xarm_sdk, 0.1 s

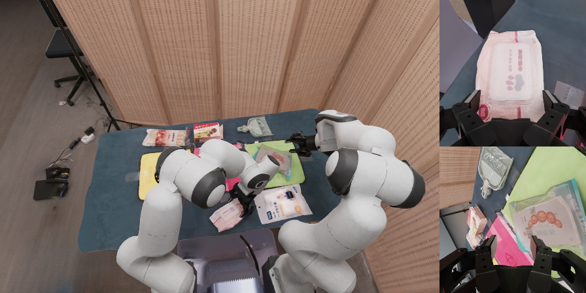R 541 -332 165, 37 63 -68, -55 -44 -71, 47. L 284 -40 29, -31 48 -82, 85 53 -1, 82. Camera -138 47 1182, 57 -2 -82, -5 -100 -1
right.set_servo_cartesian([541.1, -332.2, 165.3, -133.9, 10.7, -40.8])
right.set_gripper_position(468)
left.set_servo_cartesian([284.3, -40.4, 28.8, -179.5, -35.0, 121.8])
left.set_gripper_position(818)

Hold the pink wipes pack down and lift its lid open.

right.set_servo_cartesian([541.1, -332.1, 165.3, -133.9, 10.7, -40.8])
right.set_gripper_position(467)
left.set_servo_cartesian([284.2, -40.6, 29.0, -179.5, -35.0, 121.5])
left.set_gripper_position(406)
